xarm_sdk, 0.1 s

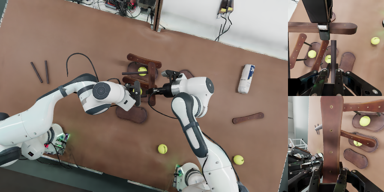R 453 -82 405, -22 66 -72, 23 -68 -69, 40. L 406 6 389, 8 -29 -95, -95 -30 1, 14. Camera 367 -64 1436, 6 1 -100, 28 -96 1
right.set_servo_cartesian([453.1, -82.3, 405.4, -136.2, 0.0, 18.6])
right.set_gripper_position(396)
left.set_servo_cartesian([405.8, 5.9, 388.8, 179.1, -17.6, -72.0])
left.set_gripper_position(138)

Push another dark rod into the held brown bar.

right.set_servo_cartesian([452.9, -82.4, 405.5, -136.1, 0.1, 18.7])
right.set_gripper_position(0)
left.set_servo_cartesian([411.0, -18.2, 390.8, 178.3, -16.8, -72.1])
left.set_gripper_position(0)
